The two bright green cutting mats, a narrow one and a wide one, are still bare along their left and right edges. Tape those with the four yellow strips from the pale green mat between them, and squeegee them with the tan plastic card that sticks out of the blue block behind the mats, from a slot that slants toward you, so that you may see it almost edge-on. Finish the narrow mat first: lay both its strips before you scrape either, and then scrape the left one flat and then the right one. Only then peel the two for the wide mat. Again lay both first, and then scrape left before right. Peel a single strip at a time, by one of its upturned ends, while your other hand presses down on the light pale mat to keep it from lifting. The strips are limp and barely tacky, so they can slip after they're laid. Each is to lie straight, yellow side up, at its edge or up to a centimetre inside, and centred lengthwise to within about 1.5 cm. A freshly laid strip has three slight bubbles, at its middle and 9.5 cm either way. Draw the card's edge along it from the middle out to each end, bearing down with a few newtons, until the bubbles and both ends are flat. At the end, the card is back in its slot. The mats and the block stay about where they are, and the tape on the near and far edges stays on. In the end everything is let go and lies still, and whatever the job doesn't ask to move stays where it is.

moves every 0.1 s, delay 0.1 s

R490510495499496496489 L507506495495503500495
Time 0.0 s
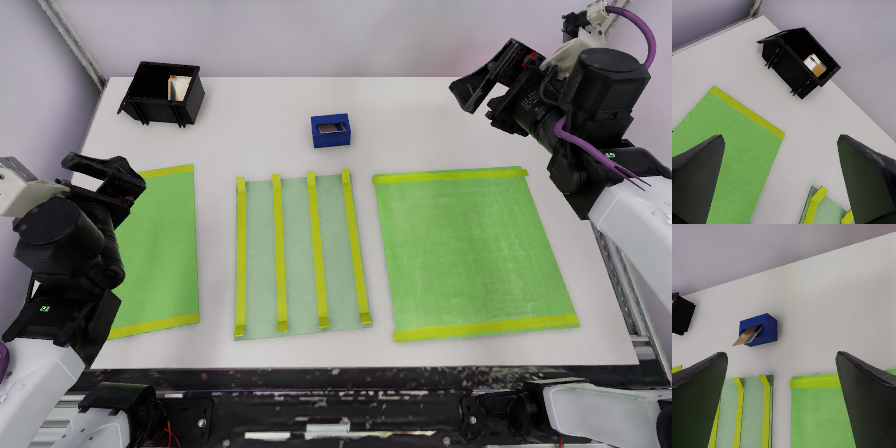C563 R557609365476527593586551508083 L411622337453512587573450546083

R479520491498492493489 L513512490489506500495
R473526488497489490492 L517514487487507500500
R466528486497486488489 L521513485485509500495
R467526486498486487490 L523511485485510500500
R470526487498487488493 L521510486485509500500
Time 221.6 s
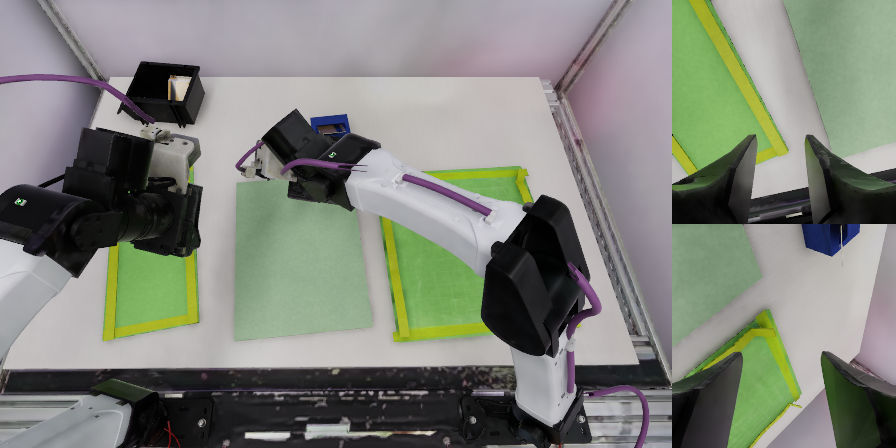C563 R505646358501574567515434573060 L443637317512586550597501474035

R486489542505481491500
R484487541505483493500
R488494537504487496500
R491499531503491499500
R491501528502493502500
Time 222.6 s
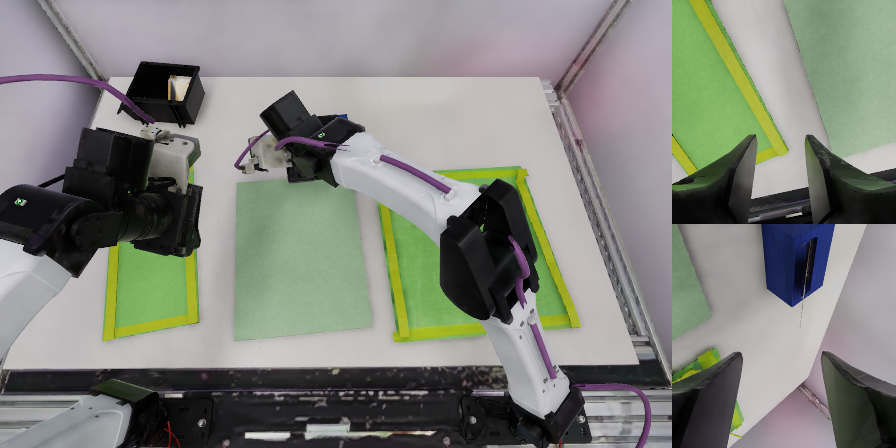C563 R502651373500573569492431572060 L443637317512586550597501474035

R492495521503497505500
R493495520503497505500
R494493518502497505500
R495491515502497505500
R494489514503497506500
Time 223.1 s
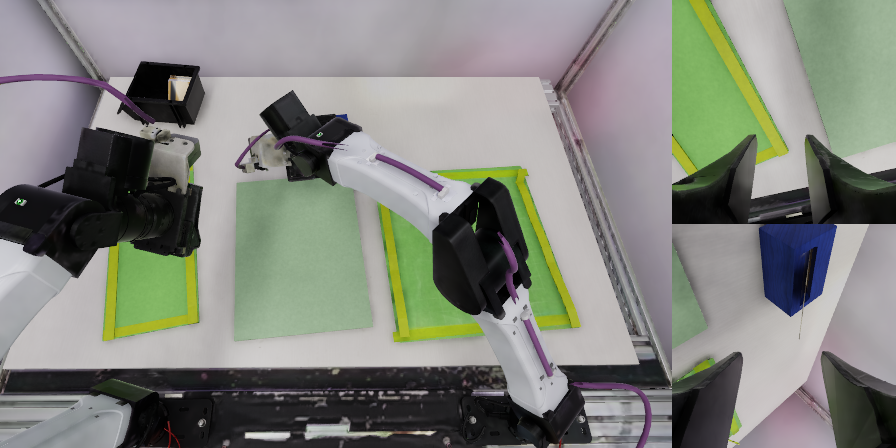C563 R501653376500572569491431572060 L443637317512586550597501474035

R495490512502497505500
R495490512502497505500
R496490511502498505500
R497493508502499504500
R497498504
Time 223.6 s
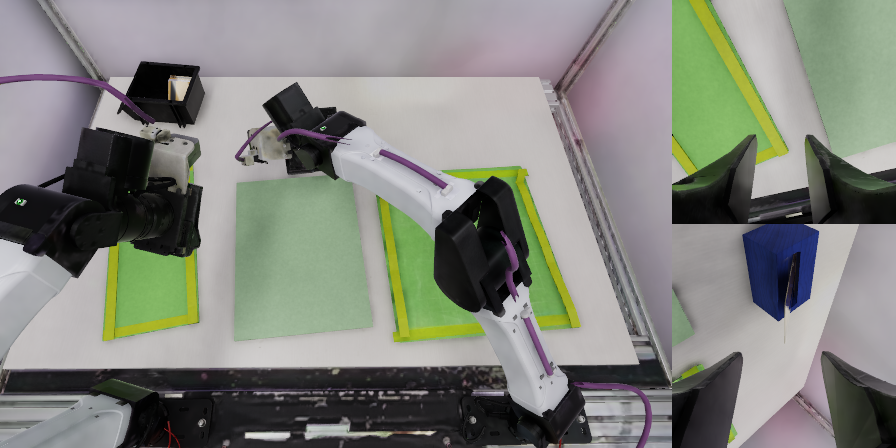C563 R500651379496571570493430571060 L443637317512586550597501474035

R497501500
R498501499
R499501499
hold
R501510505
R502517510
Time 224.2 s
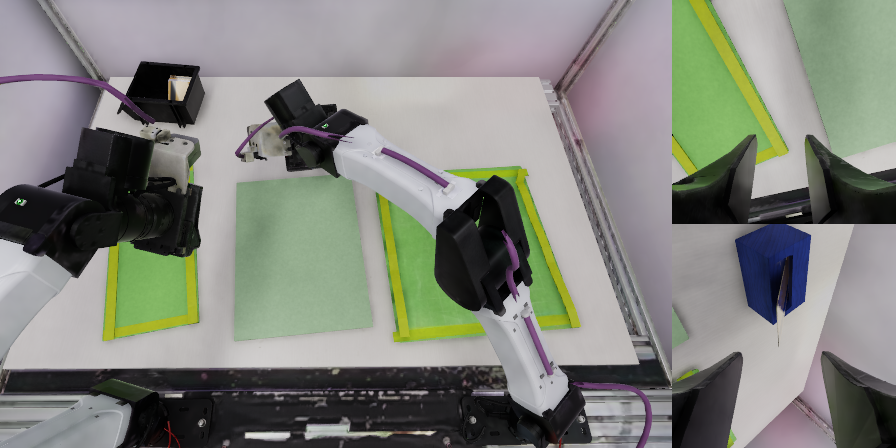C563 R500650380495571570493429571060 L443637317512586550597501474035

R502518511
R503517514
R503511515
R502505516
R501502512
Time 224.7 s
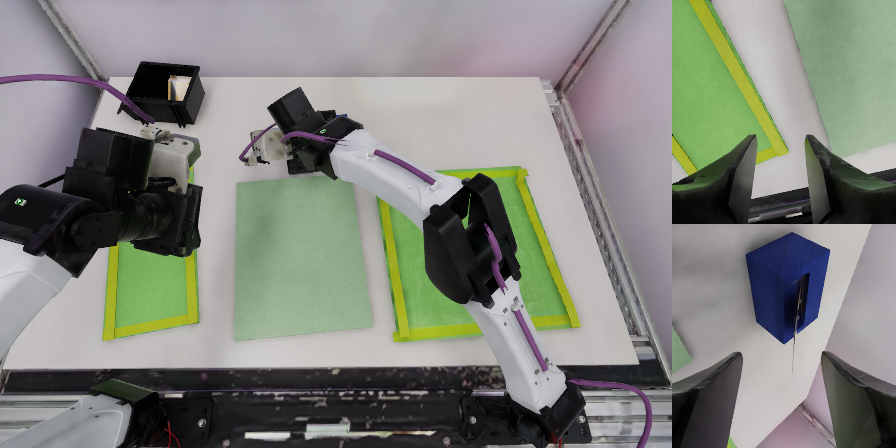C563 R500658383496572570493430571060 L443637317512586550597501474035

R501502510
R501501509
R501501510
R503503509
R504504508
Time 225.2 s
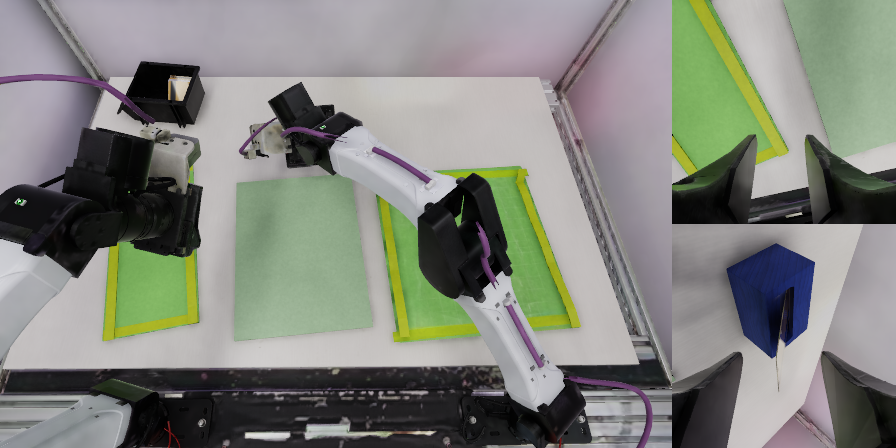C563 R499658388494570571494428569060 L443637317512586550597501474035

R505505505
R505505502498499498500
R505504498497499498500
R505504497497499498500
R505503497498500498500
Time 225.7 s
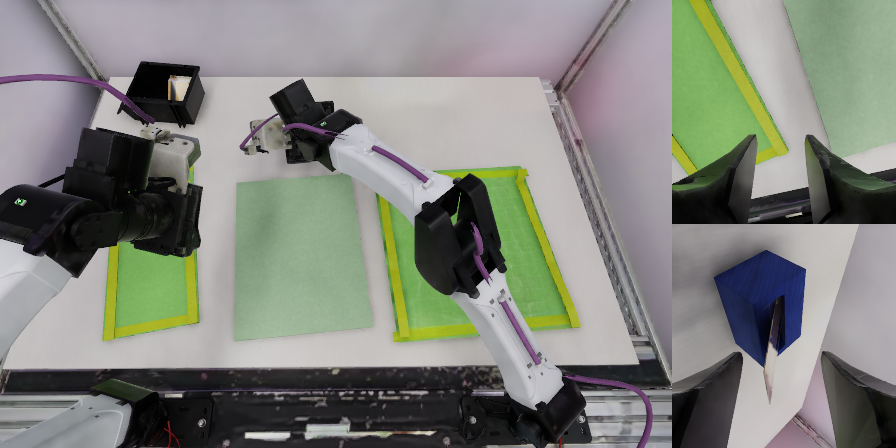C563 R498659390493569572494428569060 L443637317512586550597501474035

R506503497498500498500
R506503497498501498500
R505503497
R504502497
R502501498
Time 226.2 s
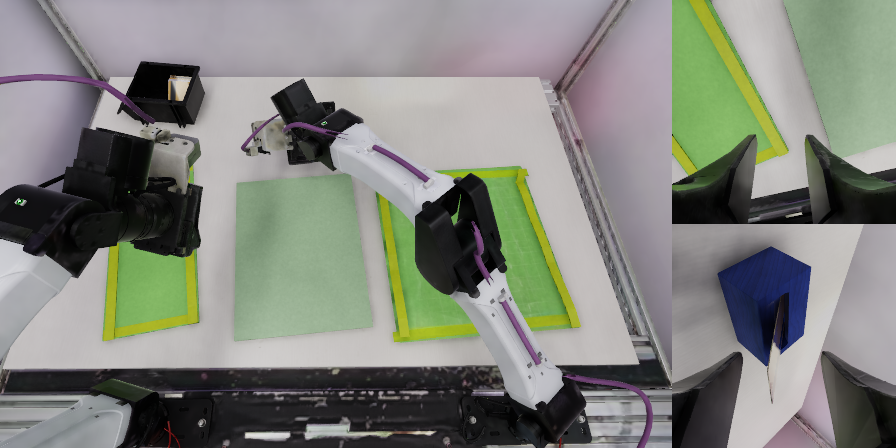C563 R499659390494570571493429570060 L443637317512586550597501474035

hold
hold
hold
hold
R500499500500500500460
